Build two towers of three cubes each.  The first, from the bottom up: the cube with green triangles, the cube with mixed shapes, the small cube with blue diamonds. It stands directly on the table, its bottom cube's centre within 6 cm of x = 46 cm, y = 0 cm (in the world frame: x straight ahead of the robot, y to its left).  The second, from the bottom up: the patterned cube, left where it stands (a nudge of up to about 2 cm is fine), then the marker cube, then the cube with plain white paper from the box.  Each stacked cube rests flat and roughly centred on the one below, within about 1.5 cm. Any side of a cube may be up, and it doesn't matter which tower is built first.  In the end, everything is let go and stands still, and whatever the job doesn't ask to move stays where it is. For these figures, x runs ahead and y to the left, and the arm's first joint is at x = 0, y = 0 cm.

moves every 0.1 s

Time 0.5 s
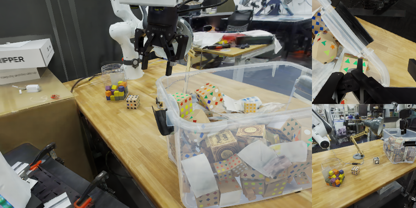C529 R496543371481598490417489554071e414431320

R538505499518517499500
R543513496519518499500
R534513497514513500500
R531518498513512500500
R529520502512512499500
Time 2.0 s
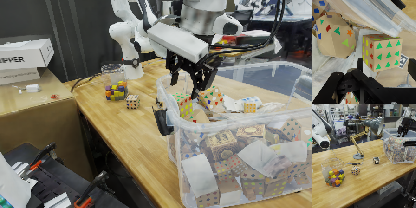C529 R514558370483596521435473571071e425435326

R499510505
R499507504
R499504504
R499502504
R499502504
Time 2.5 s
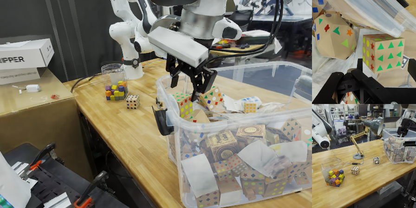C529 R514560371483596521434473570071e426435327

R498502503
R498501502
hold
hold
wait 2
R498506502
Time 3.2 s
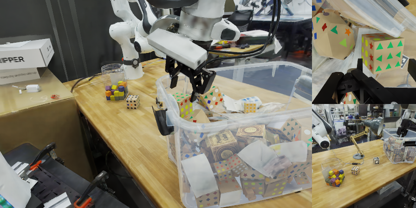C529 R513560372484596522434473570071e426435328

R496512503
R495516504
R496514503
R498514502
R500512502
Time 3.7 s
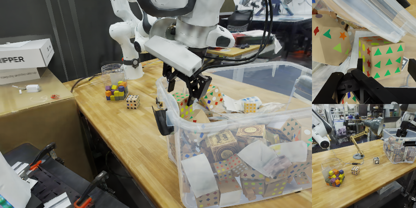C529 R511564373484596523434473570071e426435329

R500512502
R501512502
R500513502
R501513502
R501510502
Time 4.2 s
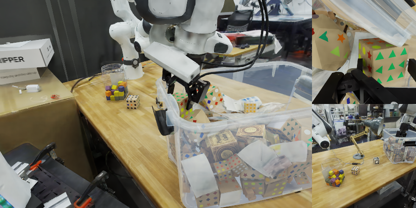C529 R511568374484596523434473570071e428436330

R501507501
R501504501
R501503501
R501503501
R501503501
R501503501
R501502501
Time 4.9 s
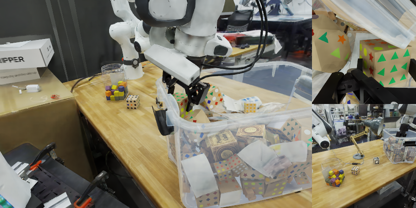C529 R511569373484596522434473570071e428436331

R501501501
hold
R501499502
R501499502
hold
hold
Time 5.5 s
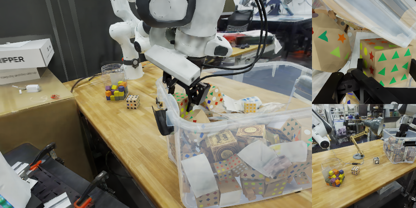C529 R511569374484596522434473570071e429437331

hold
hold
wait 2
R499499499500500501460
R499499499500500501460
R499499499500500501460
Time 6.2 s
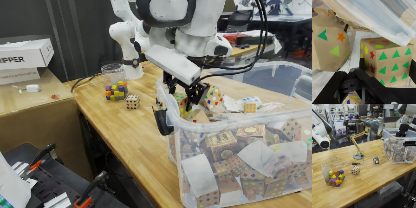C529 R511569374484596522434473570066e429437331

R500499499500500501460
R500499499500500500460
R501499499500500500460
hold
R506483498
R511467498
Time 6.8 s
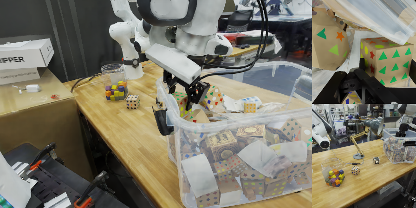C529 R512568375483596523433472569066e428437331

R515452497
R516442495
R517437493499500500490
R517435493499499500490
R504437498498497501490
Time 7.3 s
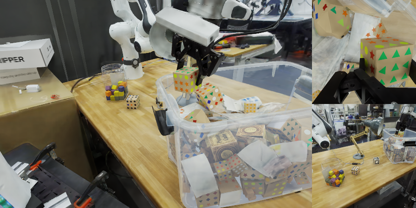C529 R518547376482595524432470567066e425435327

R491441505498495501490
R474457510498494501490
R463472514498494501490
R455483515498494500490
R463492509498496500490
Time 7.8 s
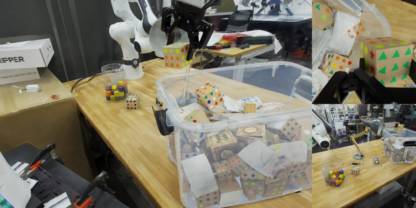C529 R510533382478595523427468560066e420433323

R460497507498497500490
R457498506498497500490
R452499508498497499490
R461498505
R461502506499498498490
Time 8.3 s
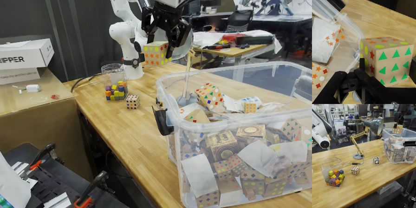C529 R497533387474594521424466556066e414431319

R461507508500497498490
R457512510500497498490
R467511508500498497490
R469516509500498497490
R469521510500498497490
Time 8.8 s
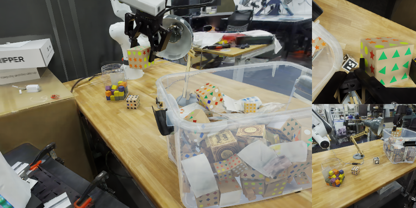C529 R484537392471594519421465551066e410431316

R466527513501497498490
R473522510
R476526510502498498490
R479530510502498498490
R478537511502497498490
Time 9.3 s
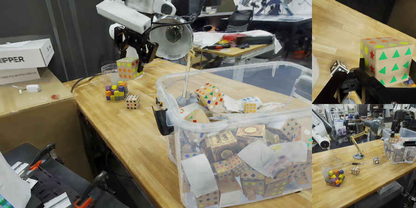C529 R474546396470594518420465548066e410431317

R483531509502497498490
R485535509502496498490
R487538509502496498490
R486544510502495498490
R490536508501496498490
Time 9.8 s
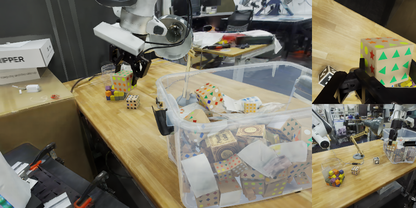C529 R467558400468593518418463544066e412431323

R489538508501496498490
R489539509502496498490
R486544510502495498490
R490535507501496498490
R489537507501496498490
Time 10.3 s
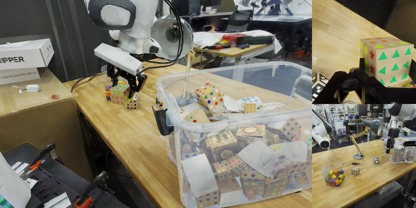C529 R462572403466592517416462539066e417434332

R489539508501496498490
R487543509502495498490
R491535506501496498490
R491538506501496498490
R491539507501496498490
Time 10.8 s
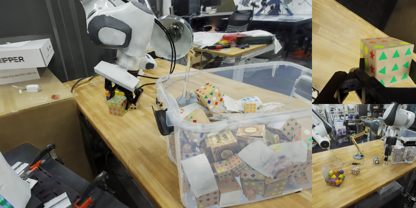C529 R457585406464592516415460535066e421437342

R490544510501495498490
R494535508501496497490
R497539507500496497490
R500540505501497497490
R501541504501498497490
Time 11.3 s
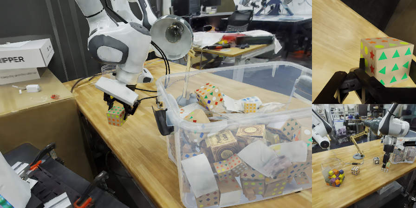C529 R453598408462591515414459531066e425443352

R502536502501499497490
R504532501500499497490
R505527500
R506522500
R506519500
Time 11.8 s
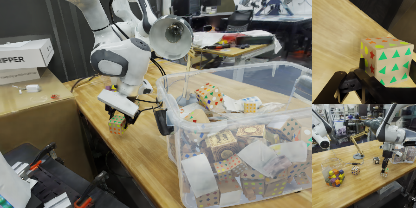C529 R452608409462592515414460531066e429449359

R506516499
R506514499
R505512498
R505511498
R505510498
